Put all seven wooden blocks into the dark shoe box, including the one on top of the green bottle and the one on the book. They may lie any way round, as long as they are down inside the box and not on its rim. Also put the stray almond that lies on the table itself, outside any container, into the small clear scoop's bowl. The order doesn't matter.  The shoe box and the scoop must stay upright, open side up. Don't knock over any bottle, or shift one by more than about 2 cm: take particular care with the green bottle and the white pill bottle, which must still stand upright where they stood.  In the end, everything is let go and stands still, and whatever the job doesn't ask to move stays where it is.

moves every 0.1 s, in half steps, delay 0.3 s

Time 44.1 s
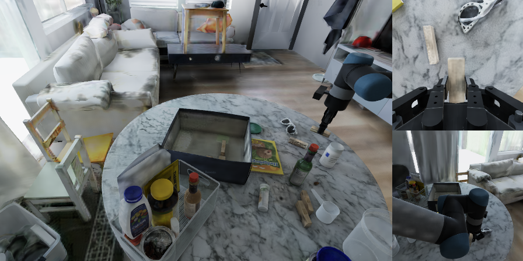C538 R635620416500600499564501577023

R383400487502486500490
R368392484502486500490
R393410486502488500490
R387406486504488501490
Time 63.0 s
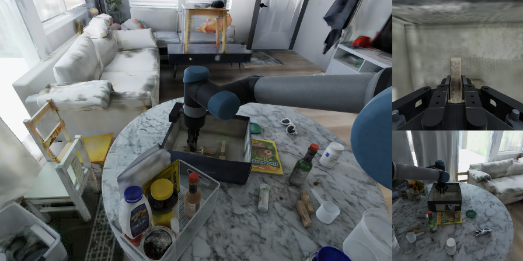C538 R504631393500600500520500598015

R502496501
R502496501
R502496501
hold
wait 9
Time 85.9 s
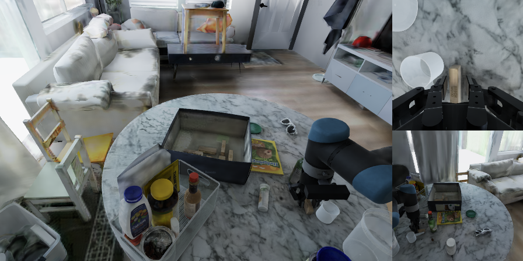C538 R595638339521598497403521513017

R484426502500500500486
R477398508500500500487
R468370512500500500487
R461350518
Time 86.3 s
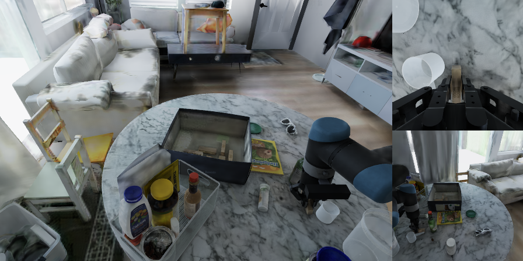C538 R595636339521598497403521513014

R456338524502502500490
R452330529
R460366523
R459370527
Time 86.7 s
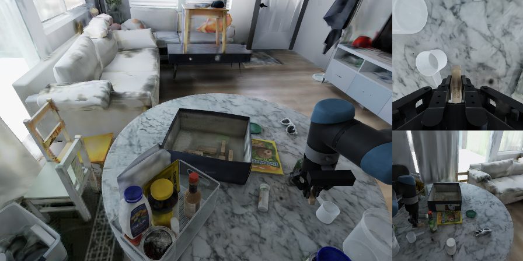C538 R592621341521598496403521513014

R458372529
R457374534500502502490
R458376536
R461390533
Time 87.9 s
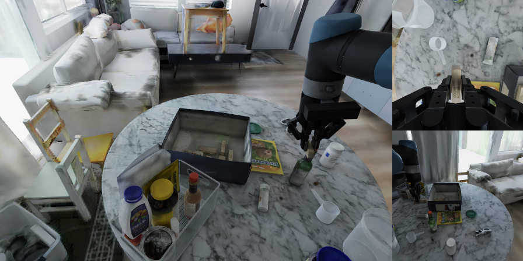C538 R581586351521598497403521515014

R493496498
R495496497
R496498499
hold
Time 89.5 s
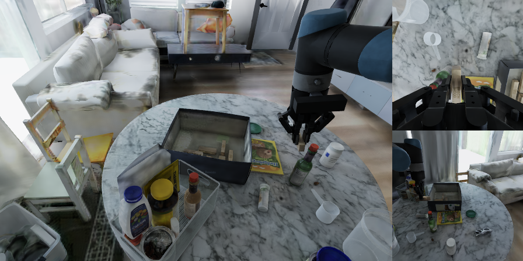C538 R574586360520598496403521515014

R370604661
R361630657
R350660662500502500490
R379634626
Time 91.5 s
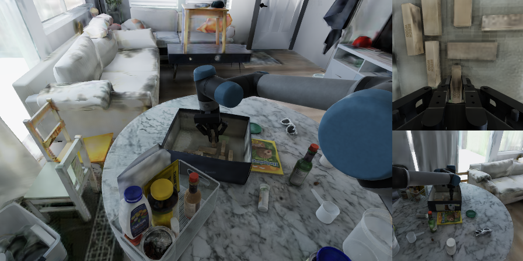C538 R526636412521598495404521518014

R500496500502500500515
R500476500502500500515
R502456500500500500515
R502420500500510502509
R502388500501518504500
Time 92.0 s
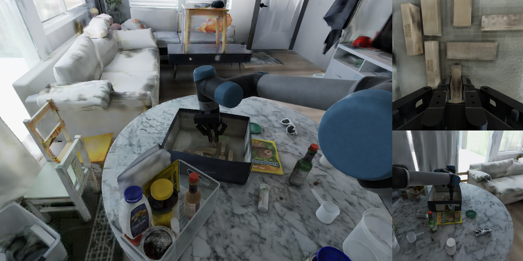C538 R526636411520598496404521518019

R500366502502534508500
R500352502502546510500
R500350502503554512500
R502350501502558514500
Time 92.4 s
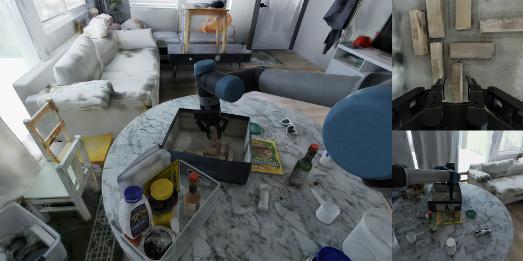C538 R526628411520598495405520523028

R502364501501554512500
R502378501501548512500
R502404501502538508500
R502426501501528506500
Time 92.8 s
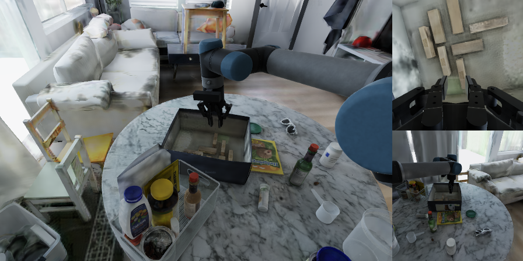C538 R526611411513599492411516543028

R502448501501518504500
R502466501501510504500
R502476501500506502500
R502484501
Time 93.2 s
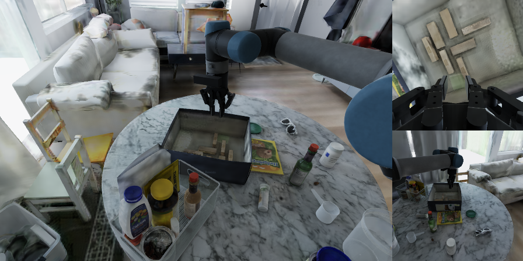C538 R525601411509599491418513556028

R502486501
R502488501
R502490501
R502492501
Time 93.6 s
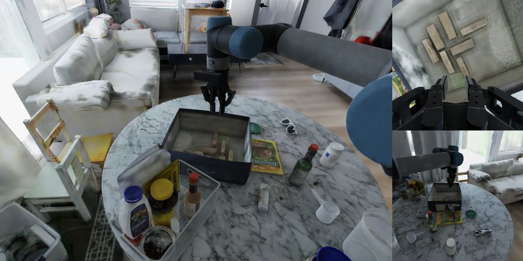C538 R525600411508599490419512558028

R502496501
hold
hold
hold
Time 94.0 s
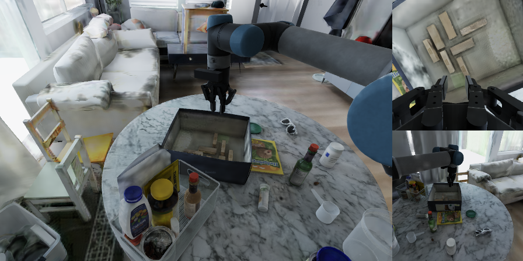C538 R526598411508599491420512558028

hold
R504504501
R517504504500506502500
R537508509501512504500
R566512514501520504500
R593516517501530506500
R622520516500538508500
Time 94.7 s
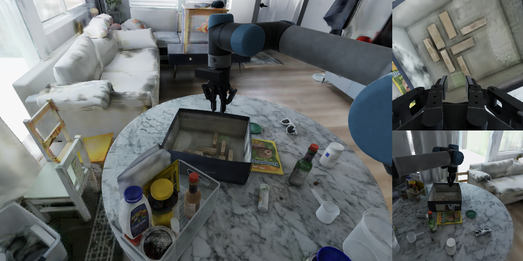C538 R527598412508599491420512559028

R648526512501546510500
R670532504501554512500
R690538491501560512500
R704542473502564514500
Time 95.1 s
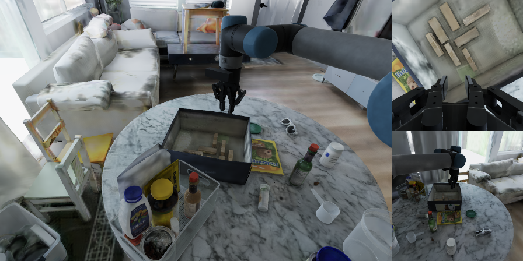C538 R539600414504599490428509569028

R711548452502568514500
R714554431502570516500
R712558409502572516500
R705562390502574516500
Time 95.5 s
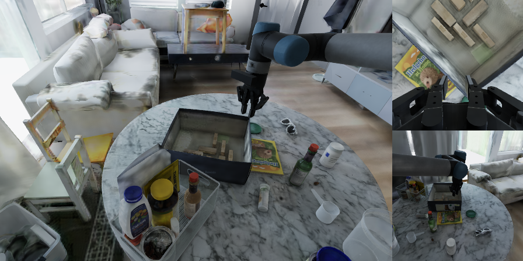C538 R562604413496600491447505585028

R692564372502572516500
R676566358502572516500
R657566346502568516500
R635566342502566514500
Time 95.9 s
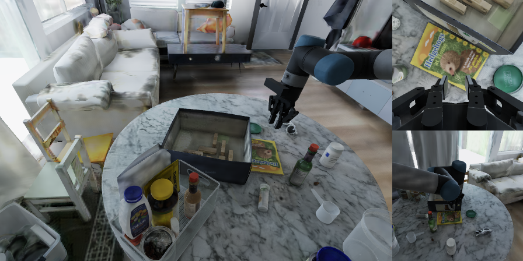C538 R587610403487599495474502597028

R615562343502562514500
R593558348501556512500
R574554361501550512500
R556546378502542510500
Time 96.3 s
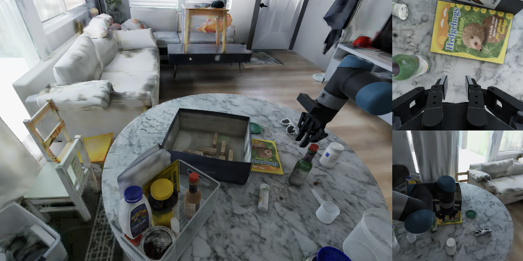C538 R606618385480598500502500600028

R541538401502534508500
R527528427501524506500
R514520451501516504500
R507514471500508502500
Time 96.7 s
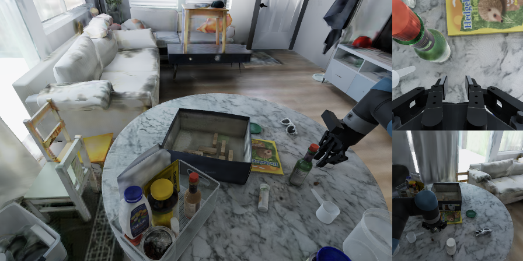C538 R615624369476597506522500598028

R502508483
R500506492
R500504494
R499504496
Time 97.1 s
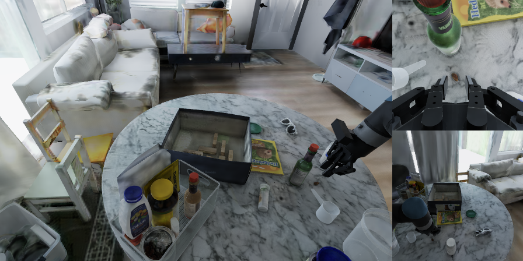C538 R617625364475597508528500596028

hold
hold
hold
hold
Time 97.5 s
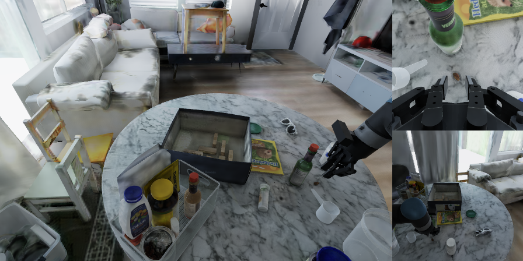C538 R617626363475597508528500596028

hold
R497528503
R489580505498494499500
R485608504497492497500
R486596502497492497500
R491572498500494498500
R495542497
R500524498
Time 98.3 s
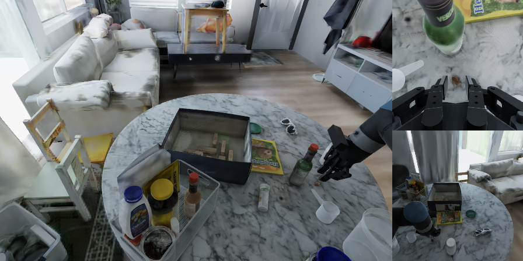C538 R615634364475597507527500596028

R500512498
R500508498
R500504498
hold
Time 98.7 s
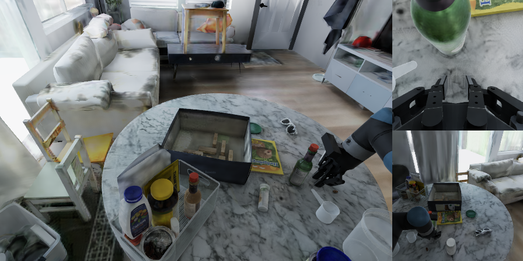C538 R615639364476597507526500597028

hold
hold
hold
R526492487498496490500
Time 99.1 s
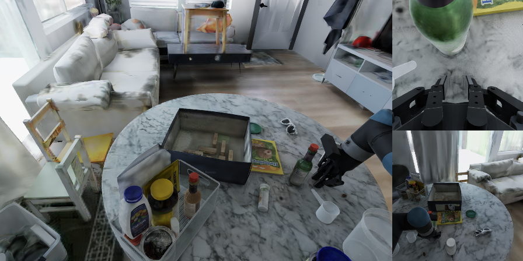C538 R614640363476597507525500597028

R581474454494490470500
R633454423490482453500
R646446411489480447500
R619454426492484459500
R580468449493490473500
R544480472496494485500
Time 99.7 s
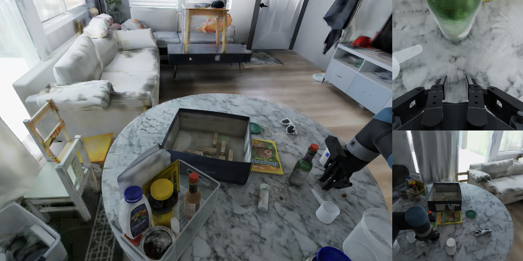C538 R624637358488599503520499598028

R523488486498498492500
R511492495
R506496499
R504496499
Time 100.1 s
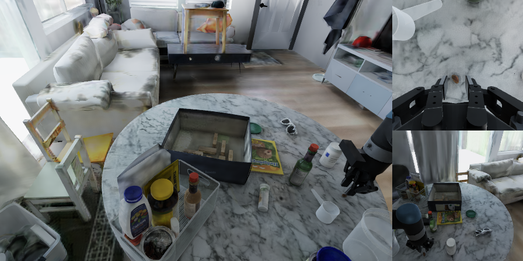C538 R634633352499600500516500599028

hold
hold
hold
hold
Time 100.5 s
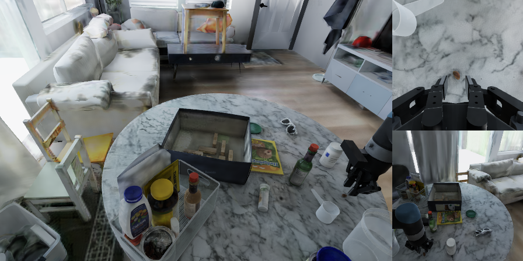C538 R634633351500600500516500599028

hold
R498510500500490500500
R499532502500470500500
R498552500500450500500
R498558500500446500500
R498546500500456500500
R498532499500470500500
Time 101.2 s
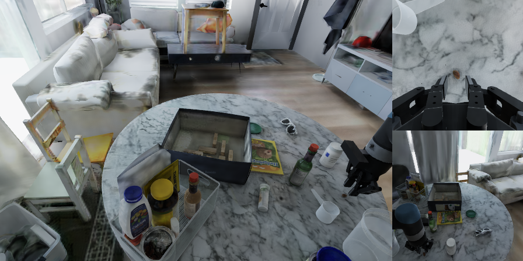C538 R635634351500600500509500600028

R498518499500482500500
R498510499500490500500
R498508500
R498506500
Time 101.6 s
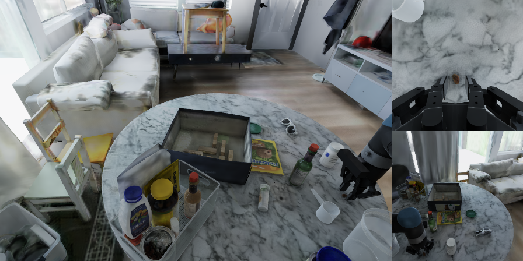C538 R635639351501600500492500600028

R498504500
hold
hold
hold
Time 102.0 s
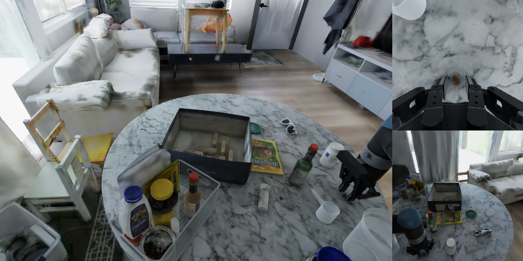C538 R635640351501600500489500599028

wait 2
R500498500500502500472
R500498500500502500472
R500498500500502500472
hold
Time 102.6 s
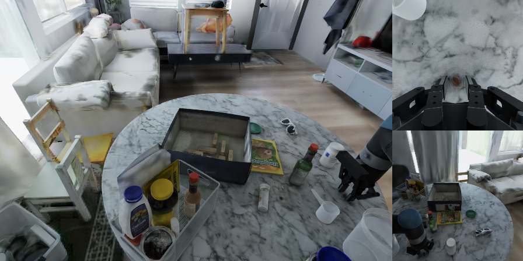C538 R634640351500600500489500599028

R500498500500500500485
R500498500500500500490
R500498502500500500490
R500498502500500500490
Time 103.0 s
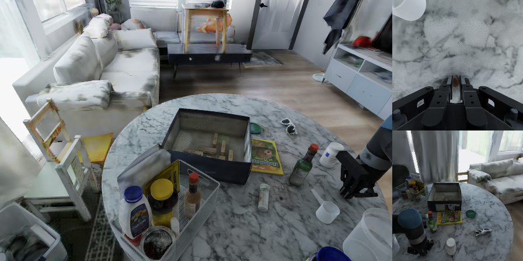C538 R634640351500600500490500600010

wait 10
R500486498
R500470498
R495448495500506500490
R490430492500514500490
R482428488500526500490
R477430483500536500490
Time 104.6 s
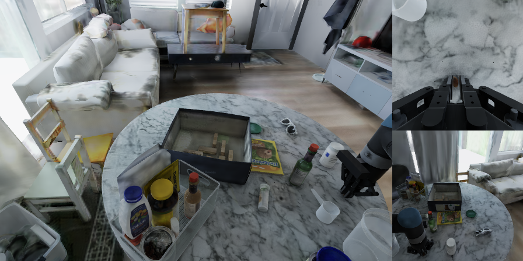C538 R634638351500600500490500600010

R477446483500536500490
R480460485500532500490
R485474489500522500490
R490486492500514500490
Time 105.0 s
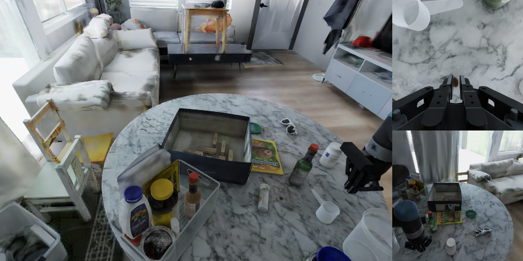C538 R632630350500600500501500600010

R495492495500508500490
R498496499
hold
hold
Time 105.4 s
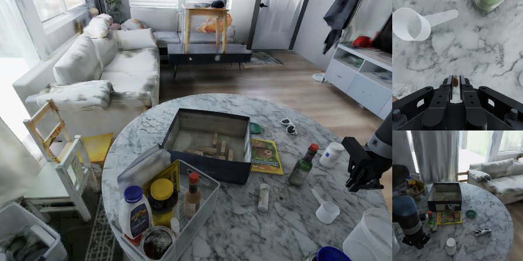C538 R630627348500600500510500599010

hold
R493500498500502500490
R479498489500510500490
R455494476500520500490
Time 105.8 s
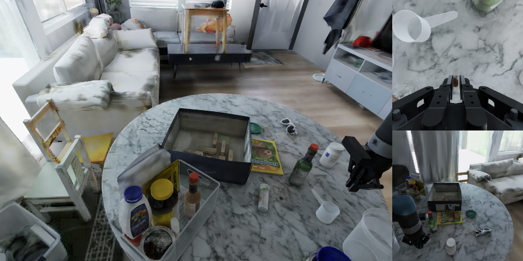C538 R630626348500600500511500599010

R432492462500530500490
R411490444500540500490
R398488431500546500490
R394488424500550500490
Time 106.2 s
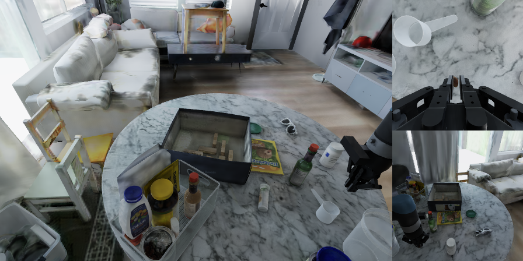C538 R627626347500600500516500599010

R400490422500550500490
R413492427498544500490
R436496442498534500490
R459498459498522500490
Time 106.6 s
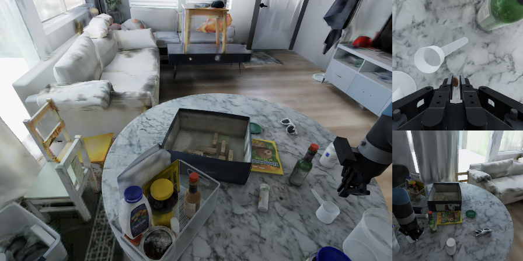C538 R615624340500600500535499594010

R477502473498514500490
R488502485500506500490
R493504489
R496504493
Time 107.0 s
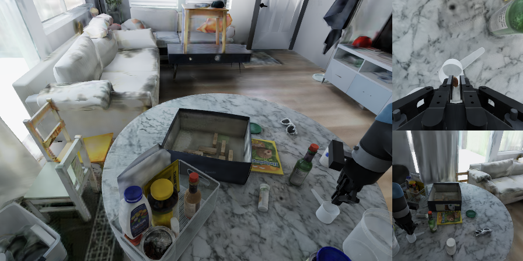C538 R608623334500600500547500588010

R499504494
R499504496
R501502498
hold
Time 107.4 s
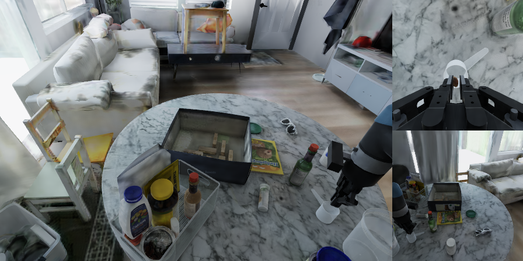C538 R607623332500600500548500587010

hold
hold
hold
R500504502
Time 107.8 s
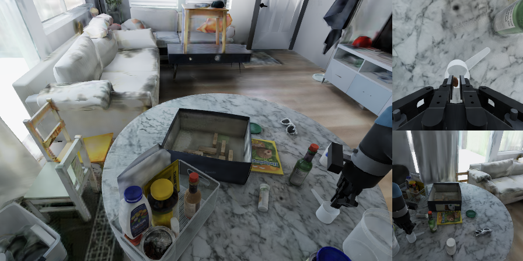C538 R607624332500600500548500588010

R500508502
R500512502
R500516502
R500518500
R500518500
R500516500
R500516500
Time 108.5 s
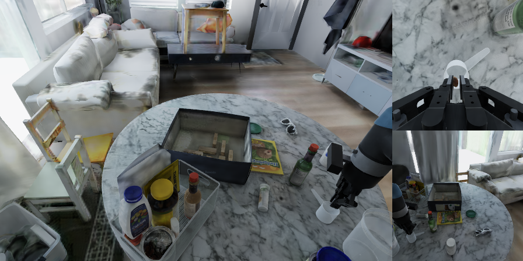C538 R607625332500600501548499588010

R500514500
R500514498
R500512498
R500512498
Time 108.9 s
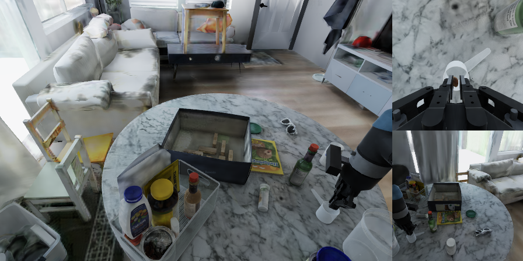C538 R607626333500600501548499588010

R500512498
R500512498
R500512498
R500512498
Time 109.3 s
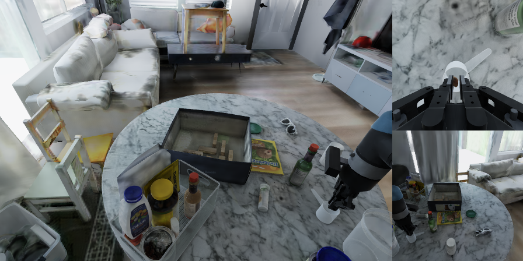C538 R607627332500600501548499588010

R500512500
R500512500
R500510500
R500508498
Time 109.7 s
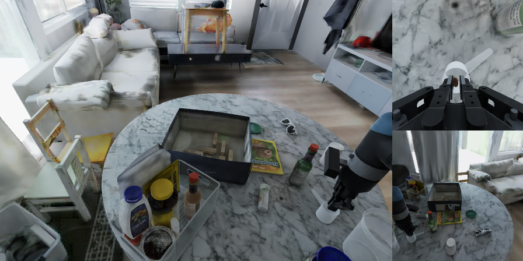C538 R607628332500600501548499588010

R500506498
R500506498498500500514
R500506498498500500505
R500504498498500500505
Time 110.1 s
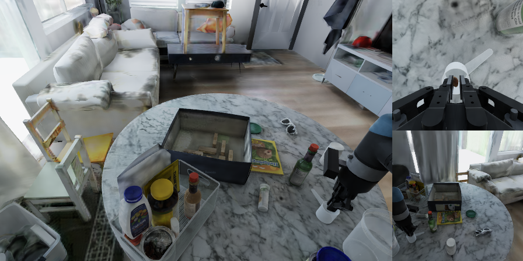C538 R607629333500600501548499588010

R500502500500500500505
hold
hold
hold
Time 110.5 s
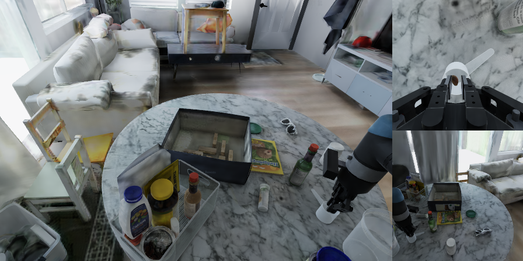C538 R607630332500600500548500588017

hold
hold
hold
hold
